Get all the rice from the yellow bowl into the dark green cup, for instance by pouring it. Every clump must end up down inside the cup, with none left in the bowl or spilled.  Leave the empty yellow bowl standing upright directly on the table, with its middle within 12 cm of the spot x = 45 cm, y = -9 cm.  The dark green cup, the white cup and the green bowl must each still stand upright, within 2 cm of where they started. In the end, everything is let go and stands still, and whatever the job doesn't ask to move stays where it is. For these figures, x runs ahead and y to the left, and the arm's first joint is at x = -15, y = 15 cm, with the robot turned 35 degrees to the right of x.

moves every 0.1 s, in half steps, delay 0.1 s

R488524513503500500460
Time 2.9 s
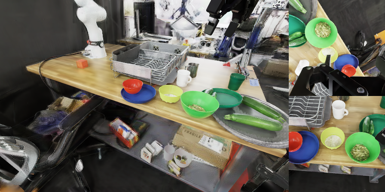C533 R550517352480597510415487448089e640418263

R477548528505498496460
R477546528505498496460
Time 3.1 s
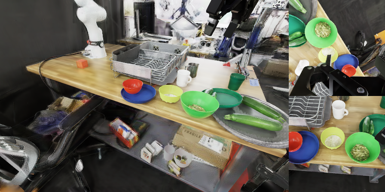C533 R549518353479597510415488448078e639418264

R470560537506498495460
R464566545509498494467
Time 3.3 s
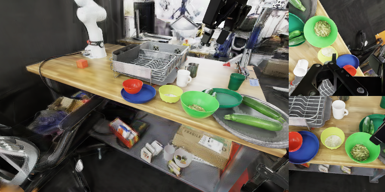C533 R547523354480597511416489447060e637417267

R460568550511498496476
R457574555512498494486
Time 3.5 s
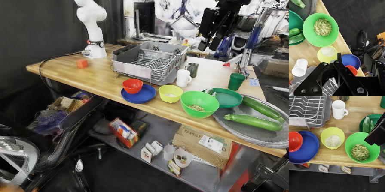C533 R546526356481597513416491446046e634417270

R456576559510500493495
R455574561509500494500
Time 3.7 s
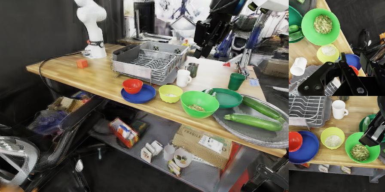C533 R543533360483597516417494445036e629418276

R452576561511500496500
R451578563511498496500
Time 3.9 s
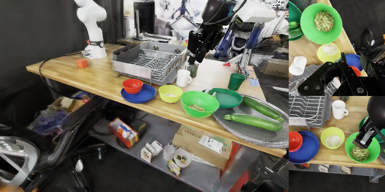C533 R540539363484597518417497444036e625419282

R453576560511498496500
R452578561512498494500
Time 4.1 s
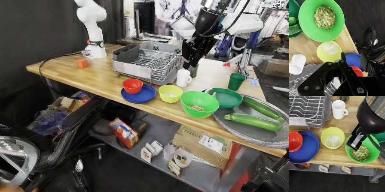C533 R538545366486597521418500443036e621420288

R452578561514500495500
R453576563514500495500
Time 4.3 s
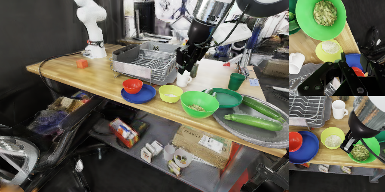C533 R535550369487596524418503442036e617423293

R455580561514498495500
R455582561514498495500
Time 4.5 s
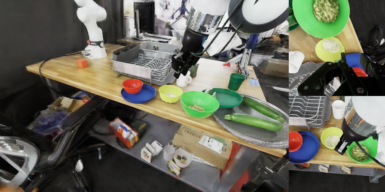C533 R533556373489596526419506442036e613426299

R455580561515498494500
R459576559516498495500
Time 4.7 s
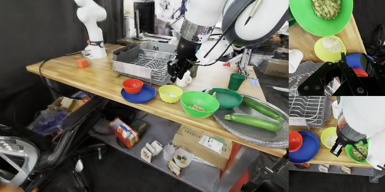C533 R531562376490595529420510441036e608429303

R461570556516496495500
R466560549516496495500
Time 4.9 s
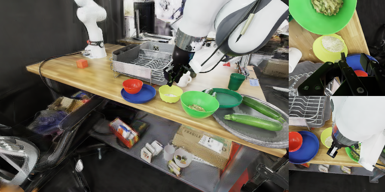C533 R529568379492594532421513441036e604433306

R471548543515498496500
R475534536512498497500
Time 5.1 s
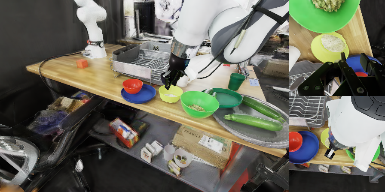C533 R528572381493593535422517440036e600436308

R479526534511498498500
R483520530511498498500
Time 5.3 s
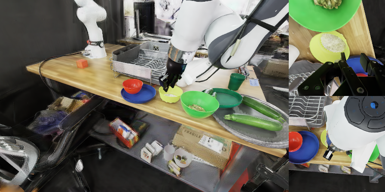C533 R527575383494593537422519440036e597438309

R486518529510500500500
R486516525510500500500
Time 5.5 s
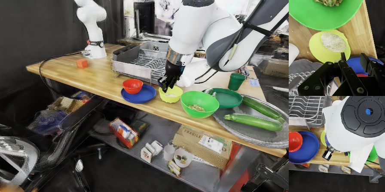C533 R527576384494592539423520440036e595439309

R488516523508500499500
R488516523508498499500
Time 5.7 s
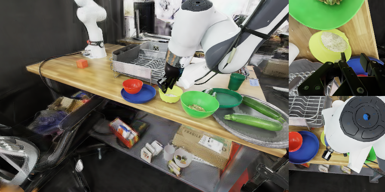C533 R526578385495592540423522440036e594440309

R486514522508498499500
R487508520507500500500
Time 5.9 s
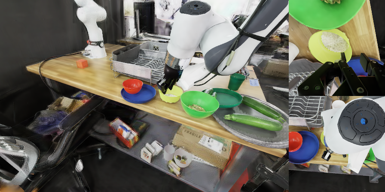C533 R526579385496591541424523440036e593441309

R488504516506500502500
R489500514
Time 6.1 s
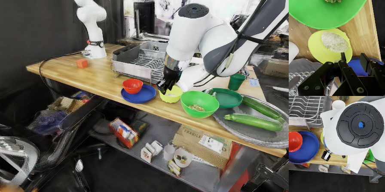C533 R526580386496591541424524440036e592442309

R492498514
R493496512
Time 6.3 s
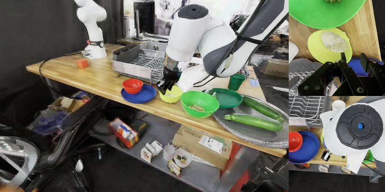C533 R526580386496591542424524440036e592442309

R493496512
R493498510
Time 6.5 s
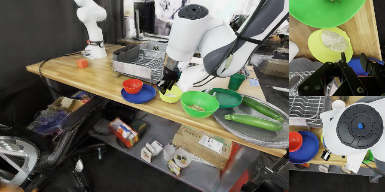C533 R525580387495590542424524440036e591442309

R495500506
R496502502
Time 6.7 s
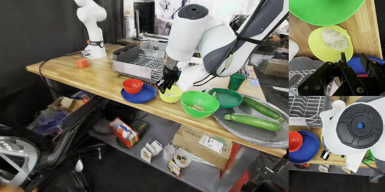C533 R525579387495590543423524440036e591443310

hold
hold
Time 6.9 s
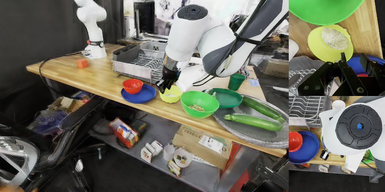C533 R525580388495590543423524440036e591443310

hold
hold
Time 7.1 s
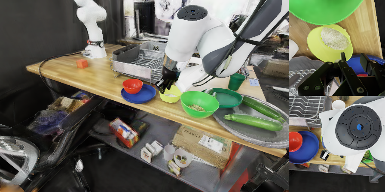C533 R525580388495590543423524441036e591443310

hold
R500516507
R498532513
R497542518
R494546518
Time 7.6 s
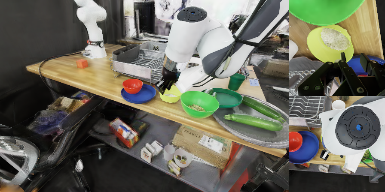C533 R525582389495590543423524440036e590445311

R494534515
R492528514
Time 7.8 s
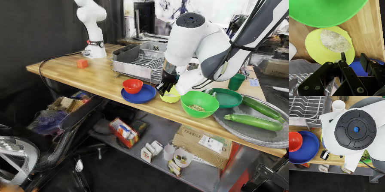C533 R525586390495590543423524440036e588447312

R493520512
R494518511
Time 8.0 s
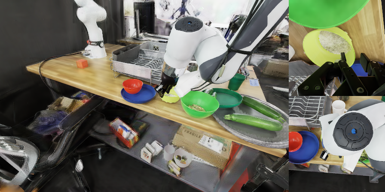C533 R524587390495590543423524440036e587448313

R494518511
R497518510
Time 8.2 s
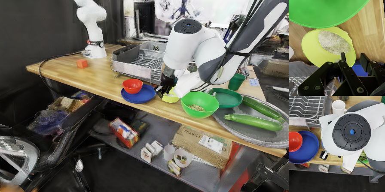C533 R524588391495590543423524440036e587450313

R497520510
R496516509
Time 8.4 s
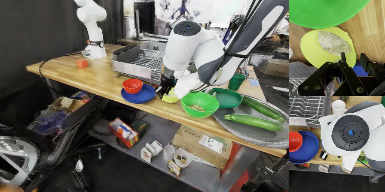C533 R524590392495590543423524440036e586451314

R495510506
R496506505
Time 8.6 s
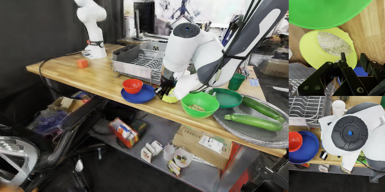C533 R524591392495590543423524440036e585452314

R498502503
hold
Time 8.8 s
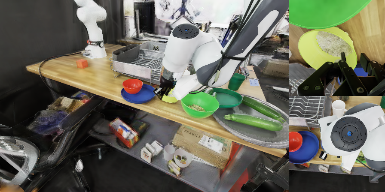C533 R524591392495590543423524440036e585452314

hold
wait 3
R500500500500500500464
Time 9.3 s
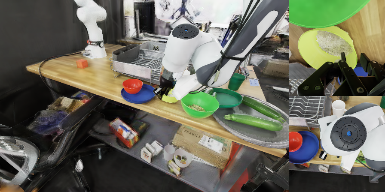C533 R524591393495590543423524440036e585452314

R500500500500500500464
R500500500500500500467
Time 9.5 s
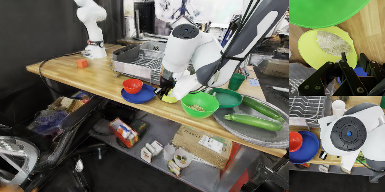C533 R524591393495590543423524440025e585452314

R500500500500500500476
R500500500500500500485
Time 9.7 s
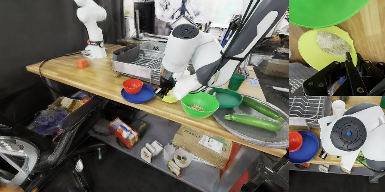C533 R524591393495590543423524440007e585452314

R500500500500500500494
hold
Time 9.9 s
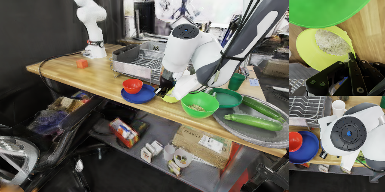C533 R524591393495590543423524440005e585452314

hold
hold
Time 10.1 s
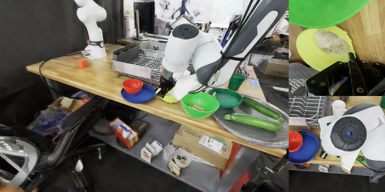C533 R524591393495590543423524440005e585452314

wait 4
R500480500
R501460498
R506424499496498499496
R512390497490496500496
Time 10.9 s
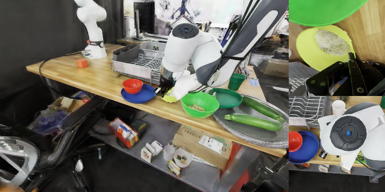C533 R523589393494590544423524441005e586451315

R533370492481486498496
R556362485475476496496
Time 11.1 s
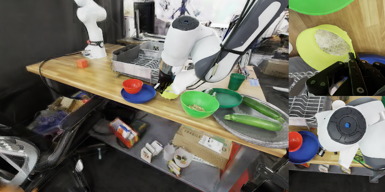C533 R521582395492591541423521439005e591447315

R584378478472466494496
R598394473472458494496
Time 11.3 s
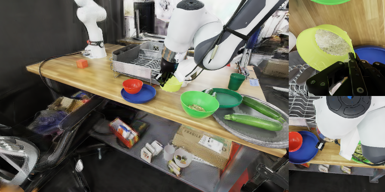C533 R524573396489593535427517434005e600442317

R607416470473452492496
R609430467473450492496
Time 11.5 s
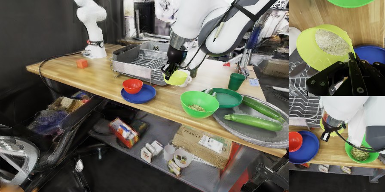C533 R531566397487595528434513426005e608437317

R615440469474446491496
R621444471473444490496
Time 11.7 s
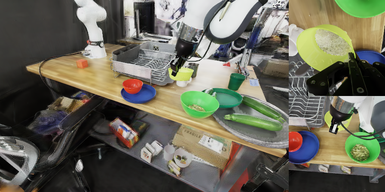C533 R538563397485597520443509418005e616434317

R632448476476440489496
R642450481476436489496
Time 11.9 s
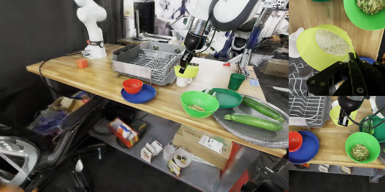C533 R548559397485598512455505411005e622432316

R646456484482432491496
R648462488486430495496
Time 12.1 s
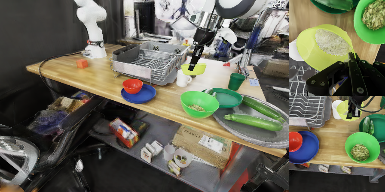C533 R559557399487599506469501405005e626430315

R647468490488428493496
R646470491488428493496
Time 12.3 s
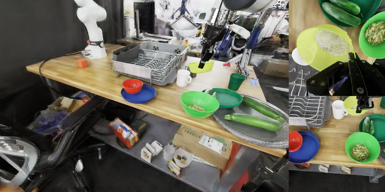C533 R570555401488599501485499401005e630429314

R642470494484430488496
R637468500481430486496
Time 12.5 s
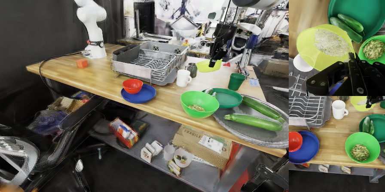C533 R582555402491600496501497400005e633428313

R634466510480430480496
R639466521479428474496
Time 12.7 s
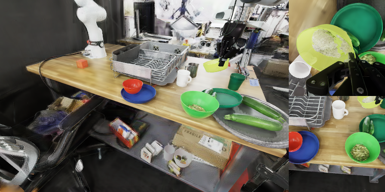C533 R593553403497600491516492402005e635428313

R637472530480428473496
R635478536480428473496
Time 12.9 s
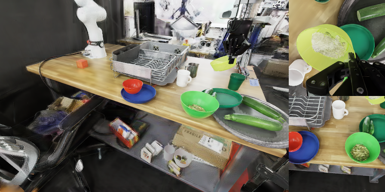C533 R605550405508599488532486406005e637429314

R633486539482430471496
R633488542483430470496
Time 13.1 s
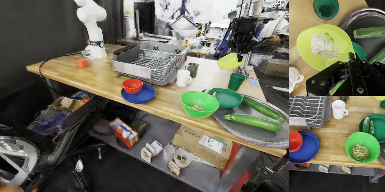C533 R616549409518597487545480413005e638430316

R633490546487428468496
R633488546488428469496
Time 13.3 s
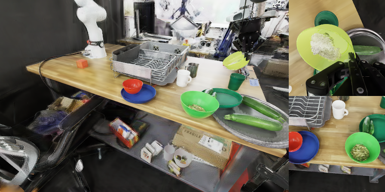C533 R627549413529595489557474422005e639431318

R633488546491428468496
R631488548494428471496
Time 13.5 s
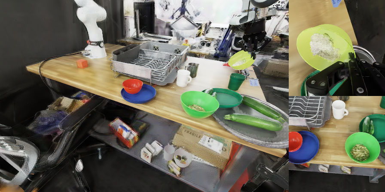C533 R637549417540592494566467433005e640432319

R621494545497438478496
R611500535496450485496
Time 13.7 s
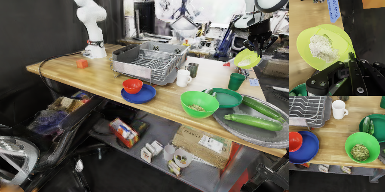C533 R648548422547588501573462444005e641432319

R590502520494466491496
R570504513495476496496
